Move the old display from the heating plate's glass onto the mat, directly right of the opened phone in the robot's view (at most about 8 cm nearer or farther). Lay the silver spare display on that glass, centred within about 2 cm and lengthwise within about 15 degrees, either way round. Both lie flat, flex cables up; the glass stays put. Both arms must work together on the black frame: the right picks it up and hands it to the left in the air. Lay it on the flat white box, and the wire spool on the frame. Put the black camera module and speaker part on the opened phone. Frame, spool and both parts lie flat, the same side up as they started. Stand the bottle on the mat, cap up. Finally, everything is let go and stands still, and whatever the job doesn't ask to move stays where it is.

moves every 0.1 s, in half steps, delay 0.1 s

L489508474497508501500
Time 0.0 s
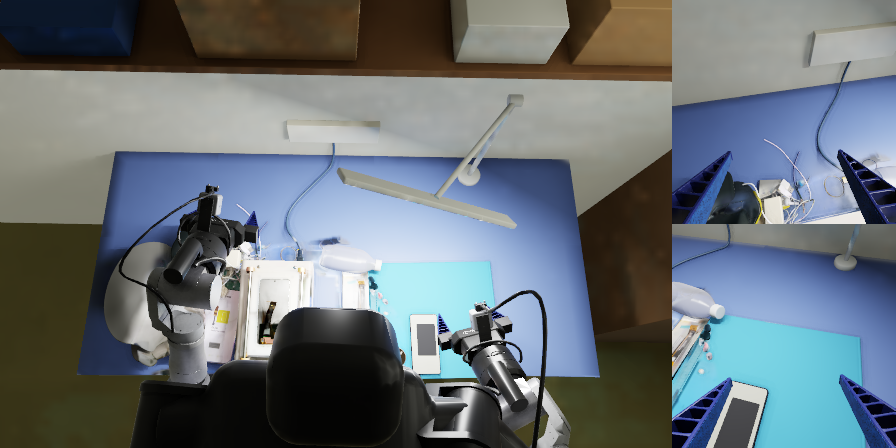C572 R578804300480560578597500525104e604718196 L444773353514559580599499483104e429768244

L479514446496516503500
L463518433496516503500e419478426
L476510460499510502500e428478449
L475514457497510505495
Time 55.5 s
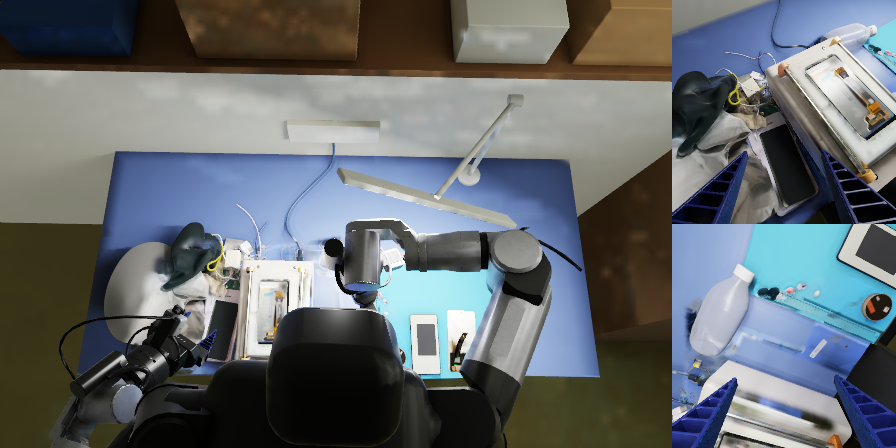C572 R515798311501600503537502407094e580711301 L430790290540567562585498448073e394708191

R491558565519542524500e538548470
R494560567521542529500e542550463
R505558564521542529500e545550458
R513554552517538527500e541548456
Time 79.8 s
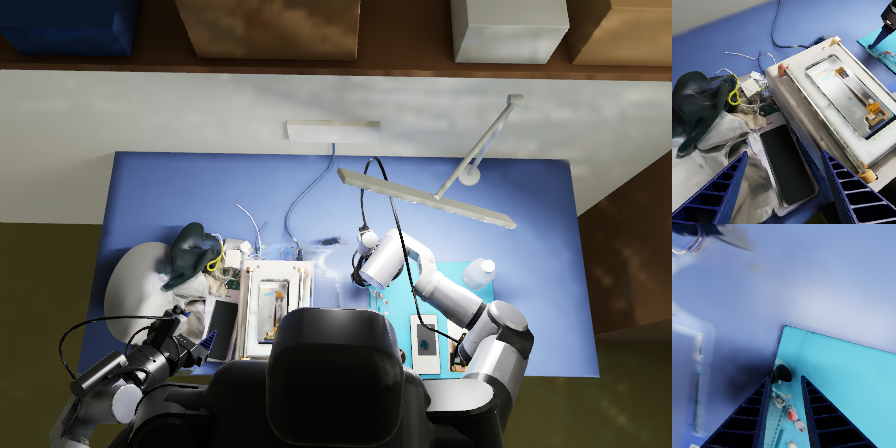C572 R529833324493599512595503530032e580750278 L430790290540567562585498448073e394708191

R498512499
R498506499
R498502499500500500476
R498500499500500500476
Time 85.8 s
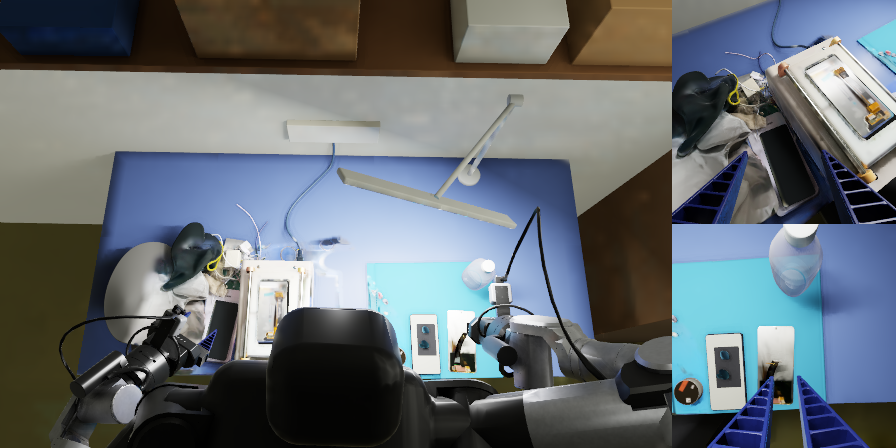C572 R591799290501594534600500498024e615671252 L432790291543567561583498444073e393709193

L545514505500522496500
L545512505500520496500
L560516507500528496500
L549510505501522498500
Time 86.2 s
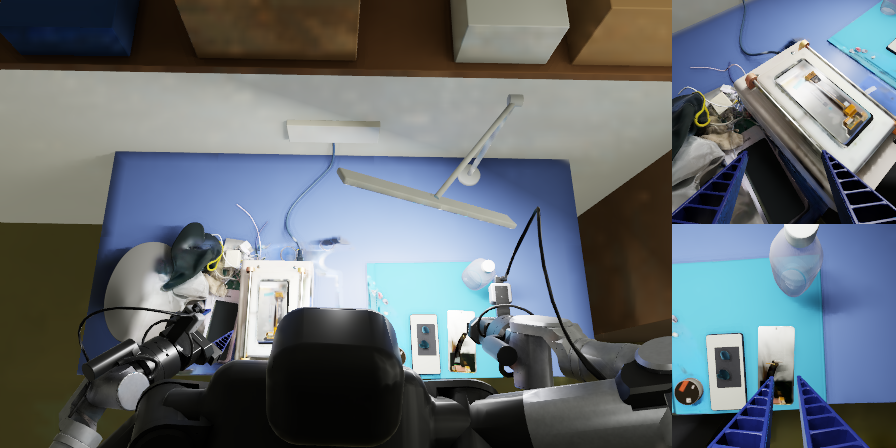C572 R591799290500594534600500498024e615671252 L443794292556565552571495430073e388714200

L549508505500520500500
L564508502498526499500
L561504505501526498500
L561504505500524500500
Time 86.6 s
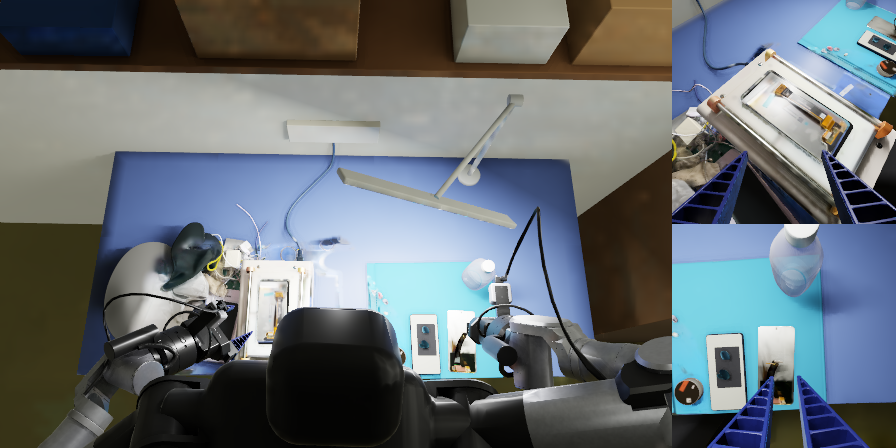C572 R591799290500594534600500498024e615671252 L454795293564565542559495420073e384722210

L566508503499524502500
L572502501499524502500
L573502498501522503500
L576502497501522503500
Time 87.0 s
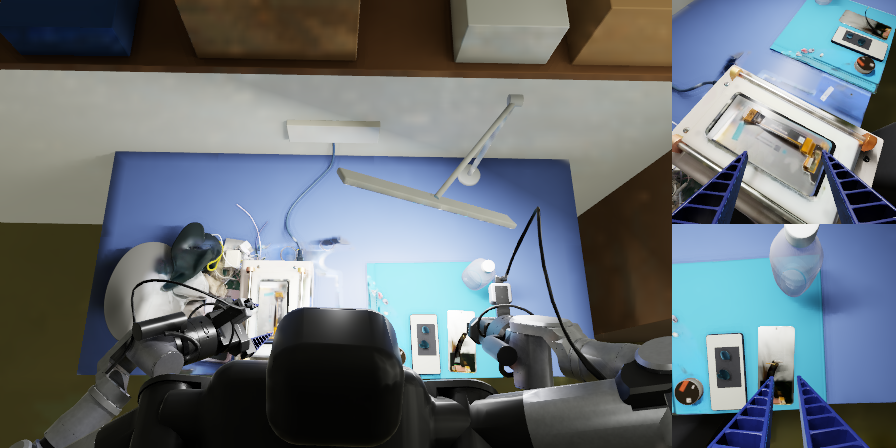C572 R591799290500594534600500498024e615671252 L467797293567567531546495411073e385732220

L577502495500522504500
L575506494499522506500
L577508491499520506500
L573510491501520507500
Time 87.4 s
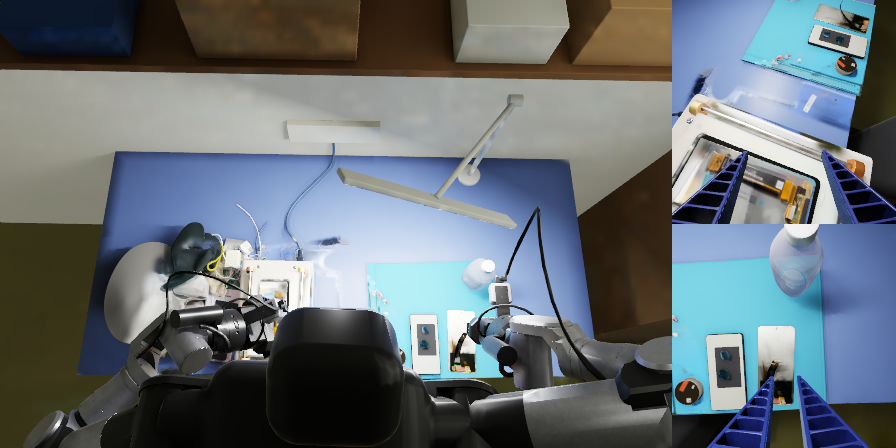C572 R591799290500594534600500498024e615671252 L484799291568571519531496405073e392746231

L570514487501518507500
L571520485501516507500
L570520483501516507500
L568522482500516509500
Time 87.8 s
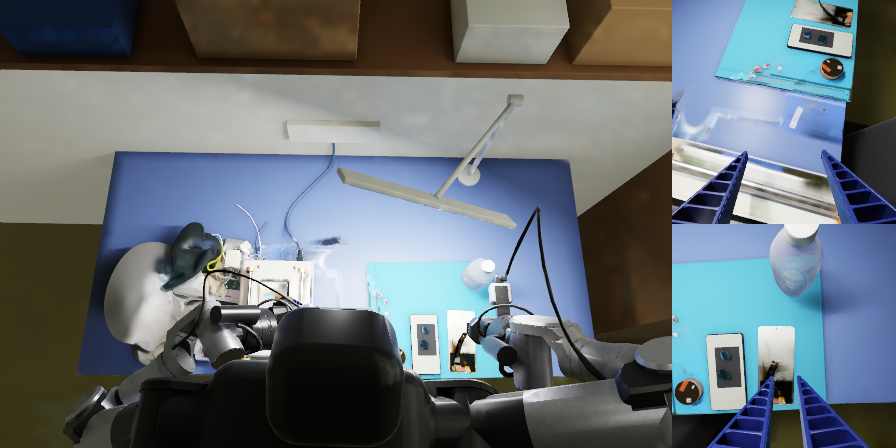C572 R591799290500594534600500498024e615671252 L497802289566574513521499402073e401756240

L567526481500516509500
L567528481500516509500
L562530481500516509500
L563530479502514510500
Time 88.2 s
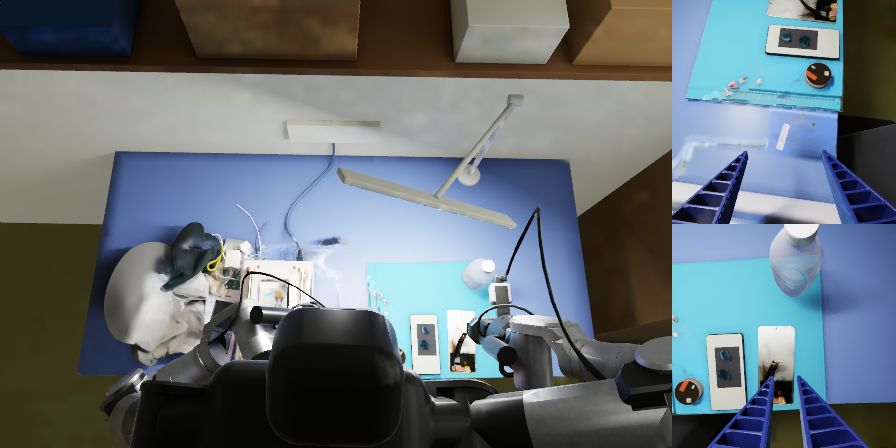C572 R591799290500594534600500498024e615671252 L510807285562578506510500401073e414763247

L562532481501514512500
L564532477499514511500
L561534482500514509500
L556532480500512509500
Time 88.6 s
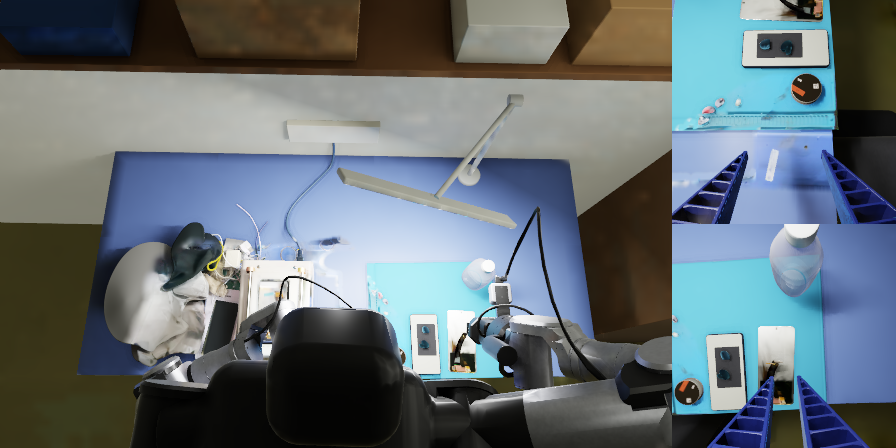C572 R591799290500594534600500498024e615671252 L523814281557582501500501400073e427767253

L533522488501508507500
L528516490499508506500e522496536
L527518492499506506500e521492542
L529514493502506505500
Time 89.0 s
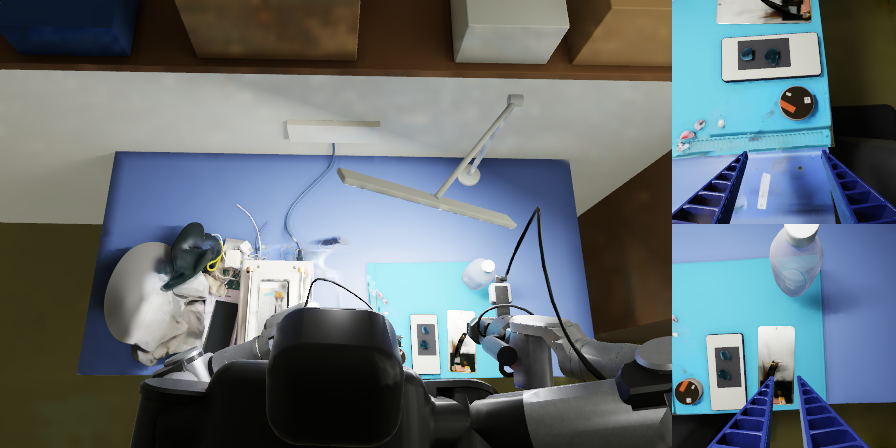C572 R591799290500594534600500498024e615671252 L530818279553585498495500400073e435767257

L522514493500506504500
L516512495
L514510496501504503500e508492527
L514506496e506490532
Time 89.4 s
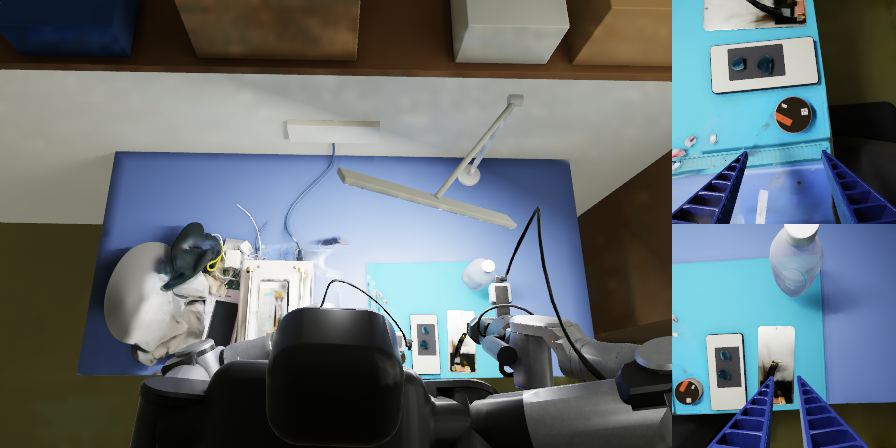C572 R591799290500594534600500498024e615671252 L535820277552586496492500400073e439766261

L507508499501504503500
L506510497
L511506497501502503500
L510504498e508490524
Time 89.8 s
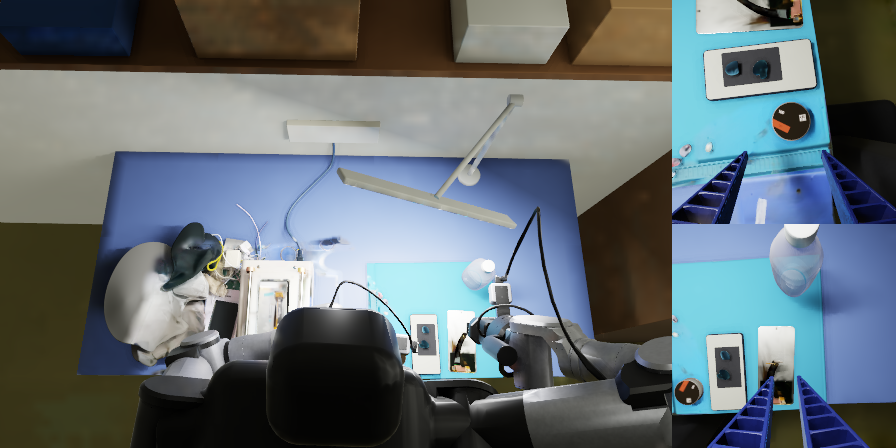C572 R591799290500594534600500498024e615671252 L537821276550586495491500400073e440765266

L504504500e500490525
L498504504
hold
hold
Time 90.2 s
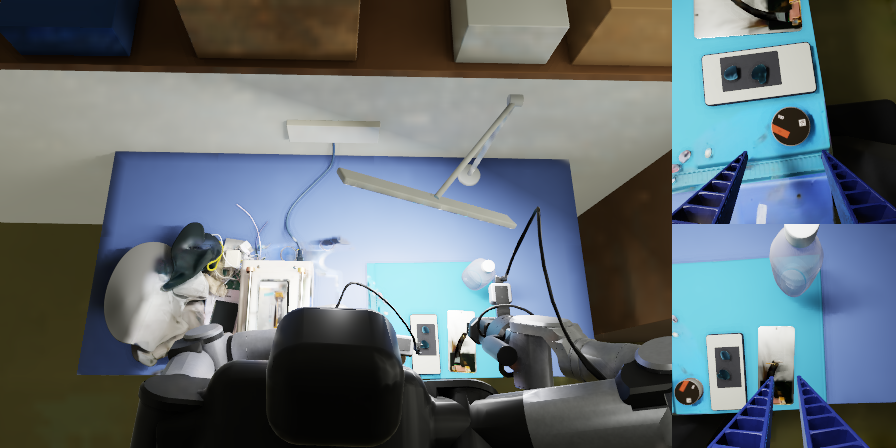C572 R591799290500594534600500498024e615671252 L537821276550587495490500400073e442764267

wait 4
L511520492
L523540483
L525542479
L519538485e519496508
L515528492e513492518
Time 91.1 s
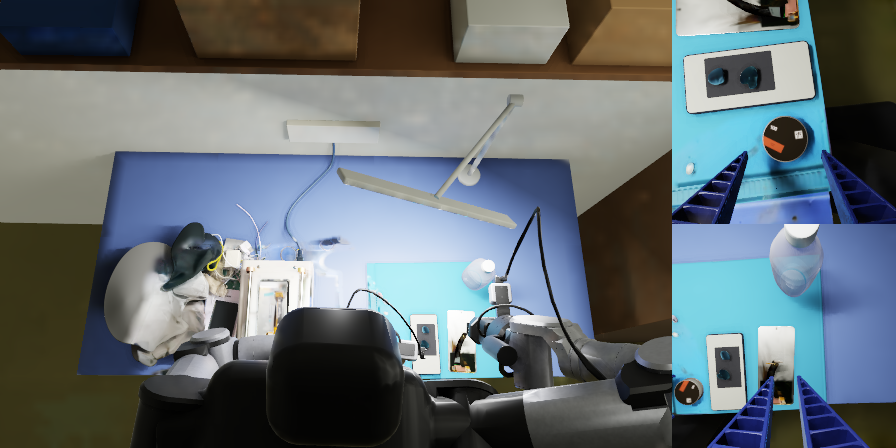C572 R591799290500594534600500498024e615671252 L542829274550586495491500400073e444765266

L511520497
L513516498
L513516498
L507510499
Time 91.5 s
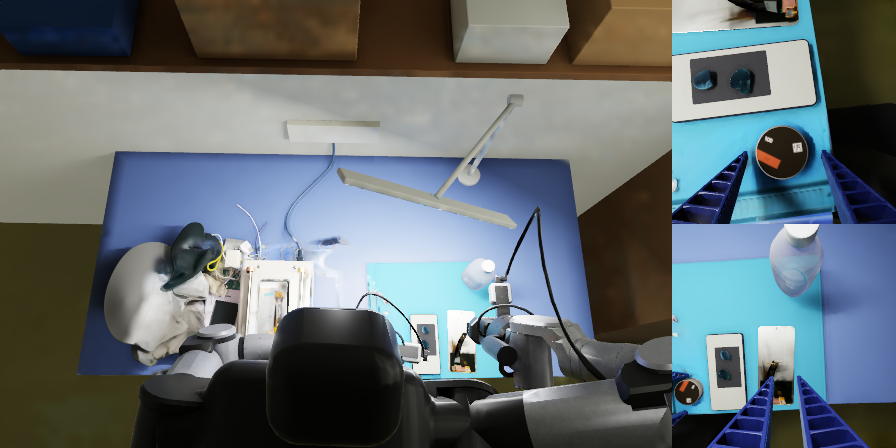C572 R591799290500594534600500498024e615671252 L544833273550587495491500400073e446764268

L503502499e503494511
L503498499500502500460e501494512
L502500501500502500460
L500500500500502500460
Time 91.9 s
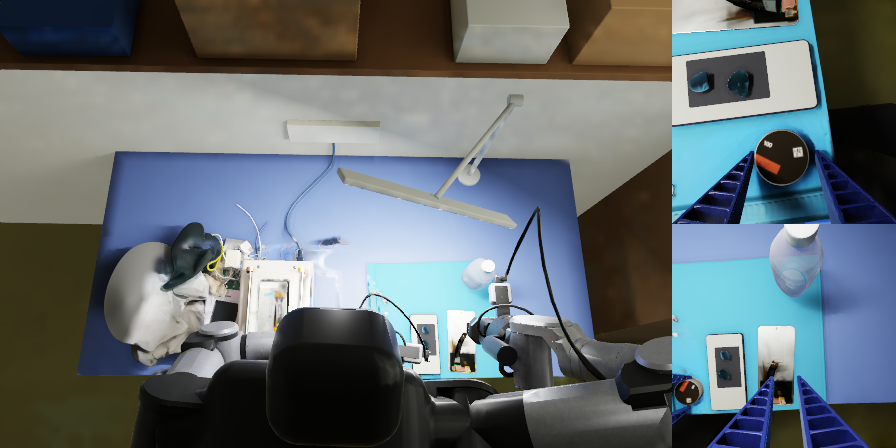C572 R591799290500594534600500498024e615671252 L544834273550587495490500401049e447763269

L502498501500500500460
L502498501500500500460
L502498501500500500460
L489472503
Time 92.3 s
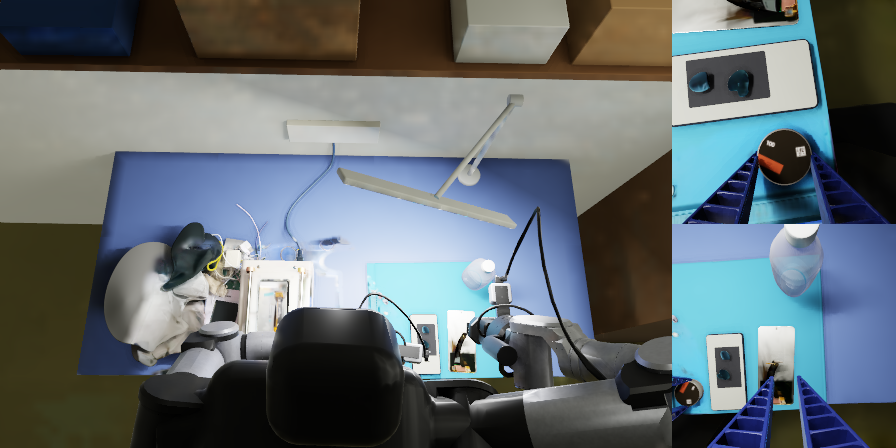C572 R591799290500594534600500498024e615671252 L543833273549587495490500401049e445763270

L478444507
L466420518
L456410524
L448406529e449472546
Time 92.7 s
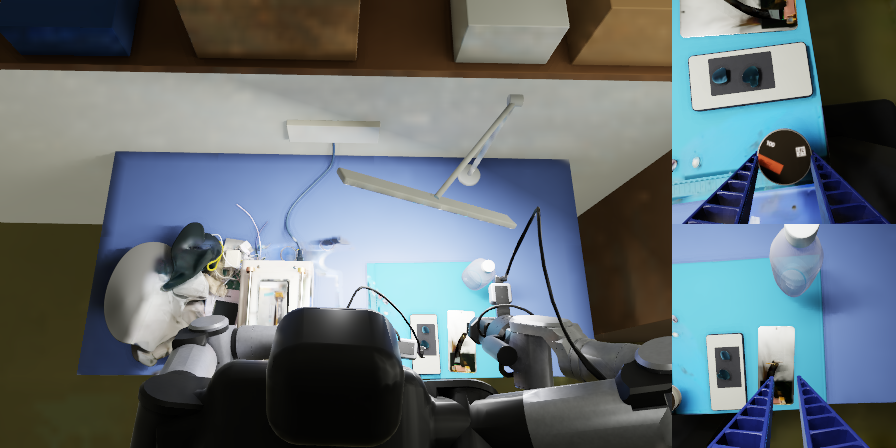C572 R591799290500594534600500498024e615671252 L535817276549587494490499401049e439760275

L449406528e452468545
L450406530
L450406530
L471444521
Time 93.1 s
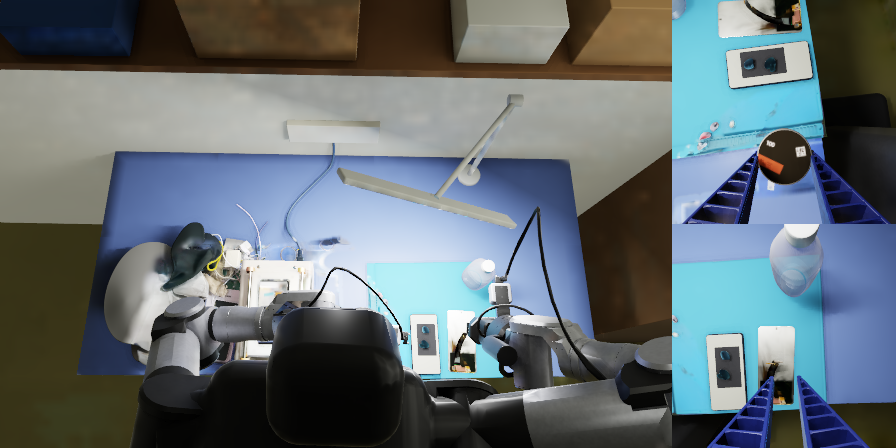C572 R591799290500594534600500498024e615671252 L526801281549587494490499401049e432756280

L492482507
hold
hold
hold
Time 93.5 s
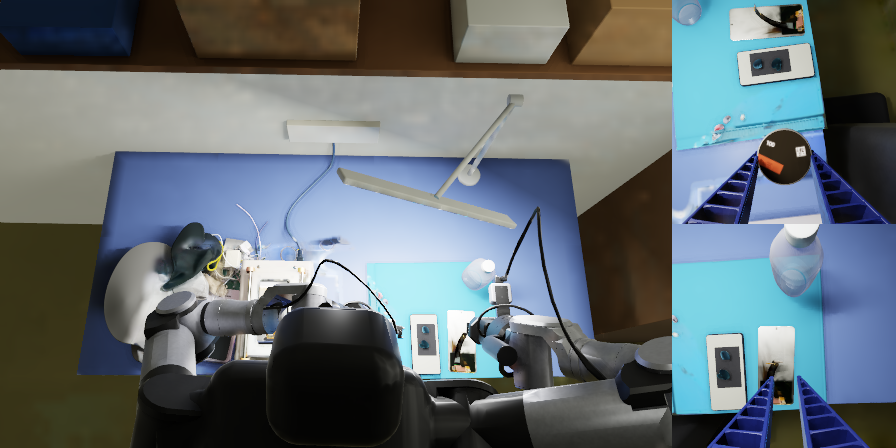C572 R591799290500594534600500498024e615671252 L525799282550587495490500401049e428754281

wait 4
L471498507498494499490
L442496515496490498490
L431494520495488497490
L457494513496492498490
L457496513496490498490
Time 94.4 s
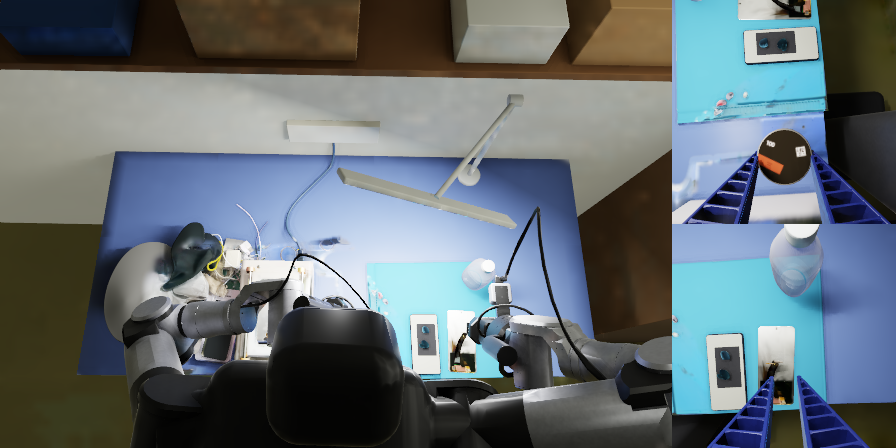C572 R591799290500594534600500498024e615671252 L512798285550586496498497400049e416752278

L443494513495488497490
L429494519495488497490
L457494513497492496490
L457496513496490498490e459490470
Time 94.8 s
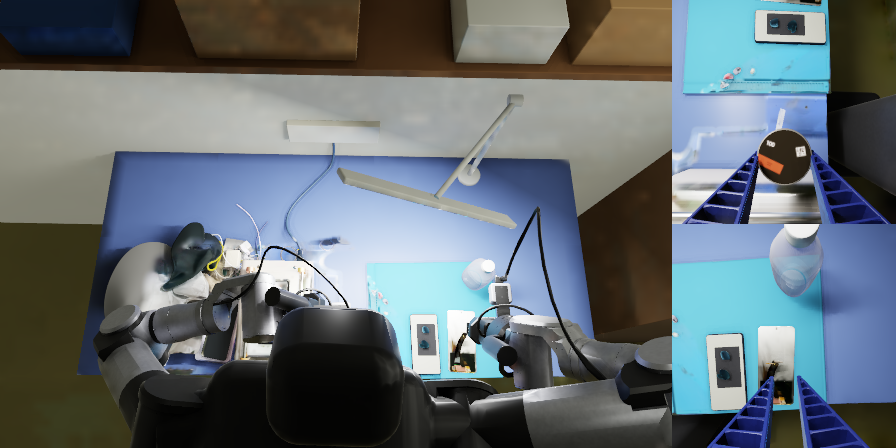C572 R591799290500594534600500498024e615671252 L500798288552585497505493400049e404748272

L443494513496490498490
L429496519496486498490
L455496513496490498490
L454498510496490498490
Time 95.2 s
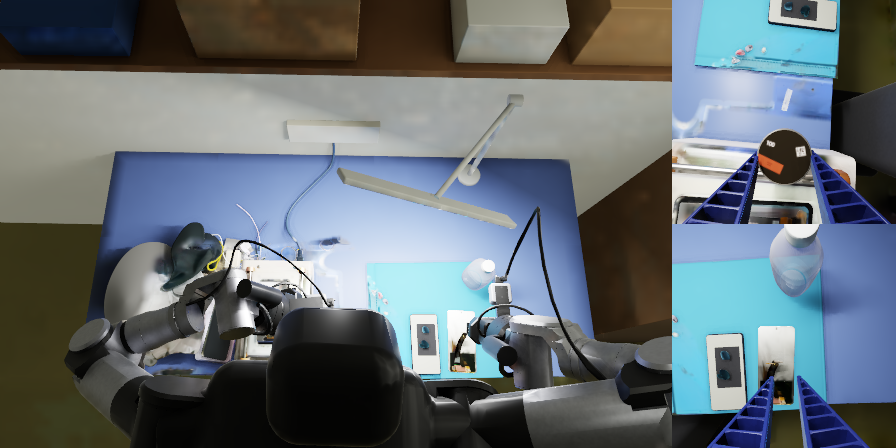C572 R591799290500594534600500498024e615671252 L490797290552585498512490401049e395744266

L442496512497488496490
L428498516498486499490
L454498510498492499490
L453498507498490499490
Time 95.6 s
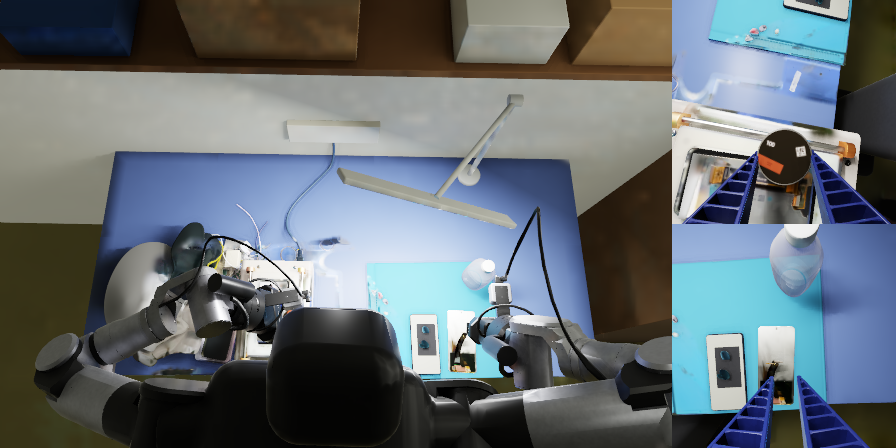C572 R591799290500594534600500498024e615671252 L477797292554584501520488403049e386735258

L439498509498486499490
L427500509498484499490
L453500507501490498490e477472461
L450502505500488500490e479470458
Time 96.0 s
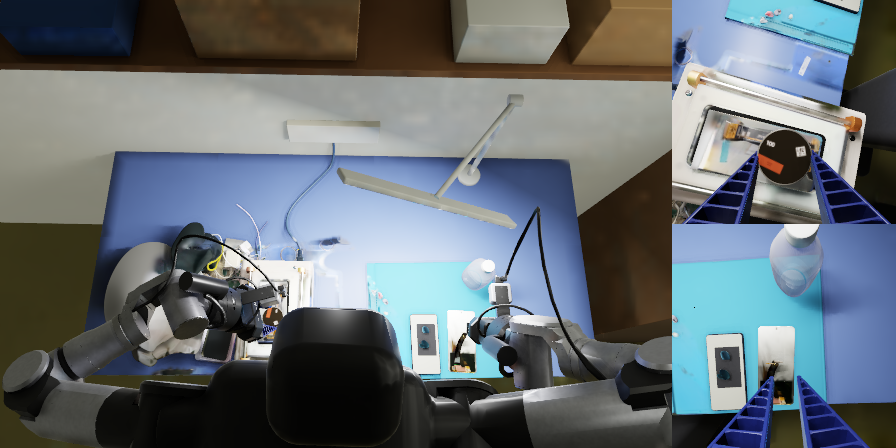C572 R591799290500594534600500498024e615671252 L466797294554584505528487405049e379726249

L438498501500484500490
L425500501502482501490
L452500502502488501490
L451500499501486503490
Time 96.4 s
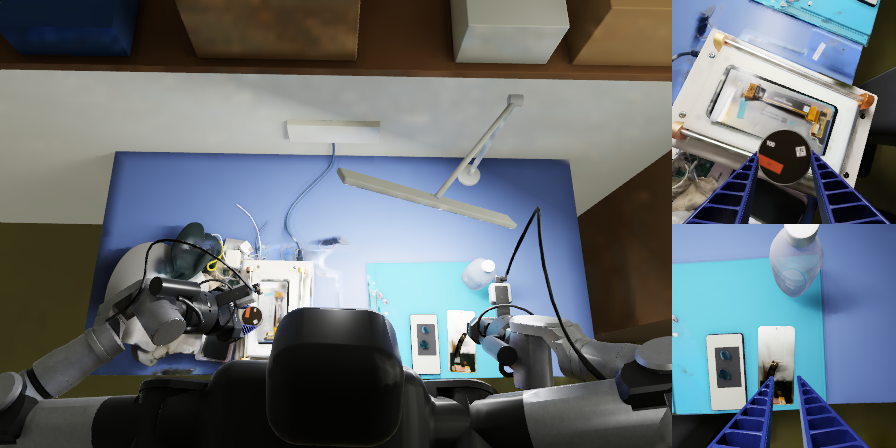C572 R591799290500594534600500498024e615671252 L455797293553584510537488408049e376717242

L438498497504482502490
L426498491503480504490
L452500493501486503490
L453510496503488504490e503484459
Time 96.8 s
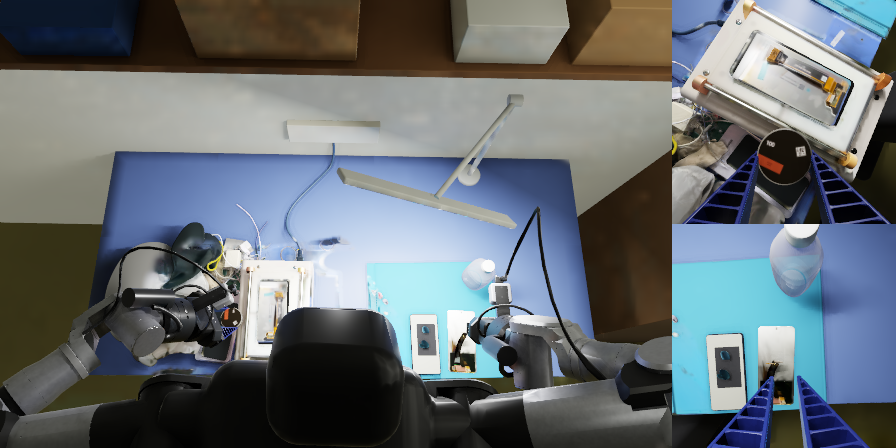C572 R591799290500594534600500498024e615671252 L443797292550585517548490413049e374707234

L441520496505484503490e506494445
L429526494504478505490
L455516495503486504490
L480534499502494501490
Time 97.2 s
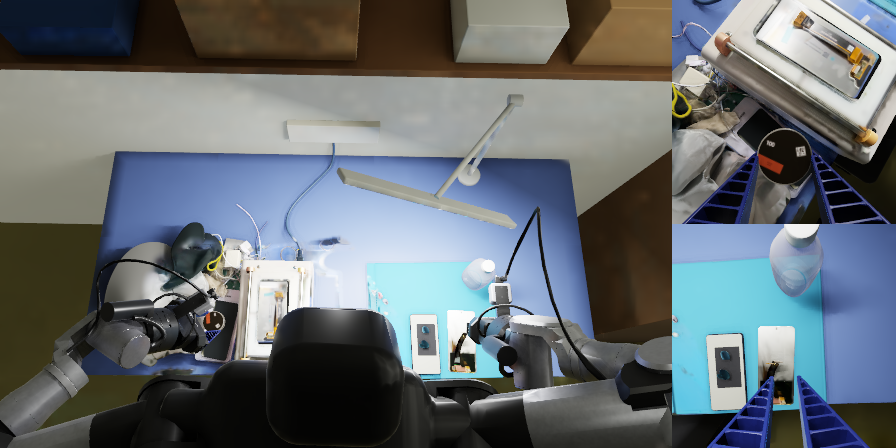C572 R591799290500594534600500498024e615671252 L432801291545586525557493418049e375707226

L491558504
L491568500500496500490
L495546502
L498538504
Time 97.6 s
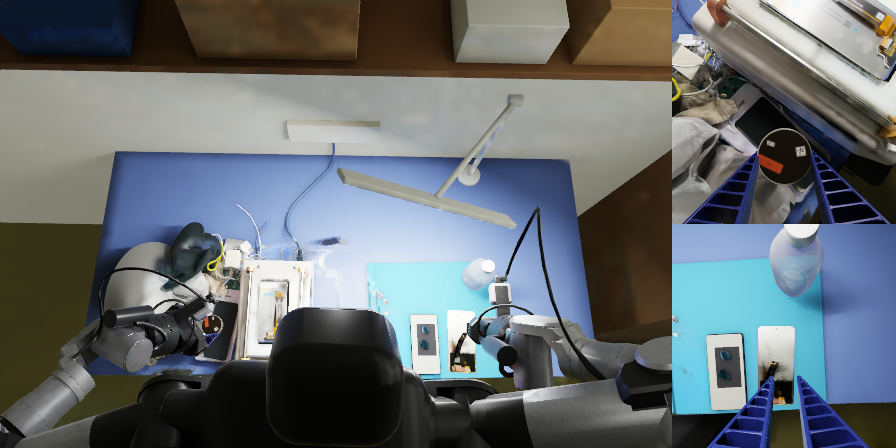C572 R591799290500594534600500498024e615671252 L431812290545586525558493419049e376714225

L499538506
L500536504
L501528503
L501522503
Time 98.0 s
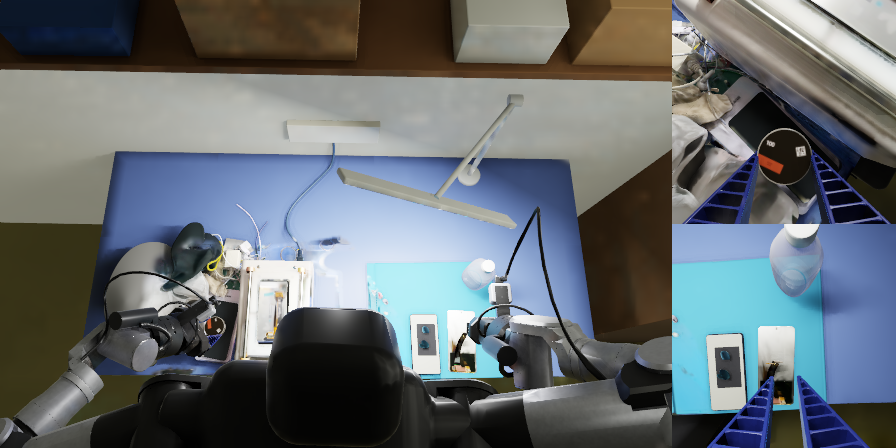C572 R591799290500594534600500498024e615671252 L431818290545586525558493419049e378719225

L500518504
L500516504
L500514504
L501512503
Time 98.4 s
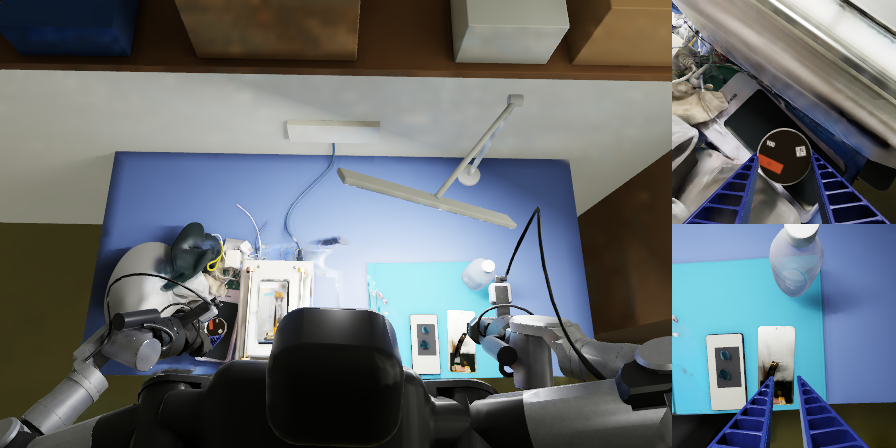C572 R591799290500594534600500498024e615671252 L431822290545586525558493419049e378722225

L500512504
L500512504
L500508504
hold
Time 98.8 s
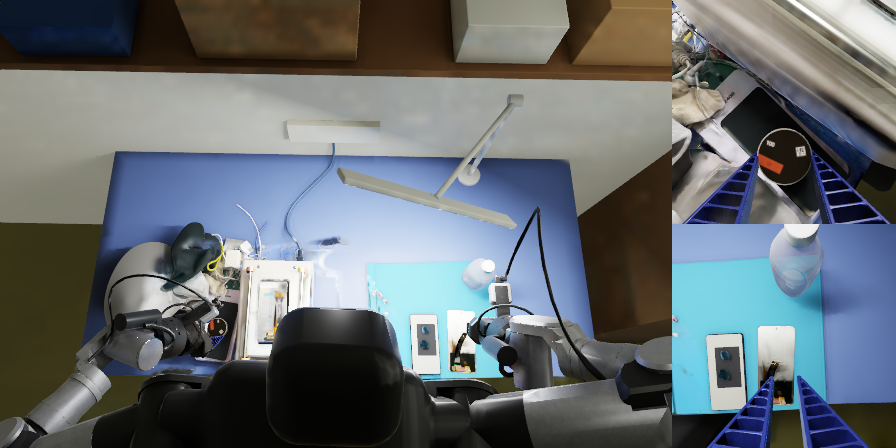C572 R591799290500594534600500498024e615671252 L431824290545586525559493419049e379724225

hold
hold
hold
hold
hold
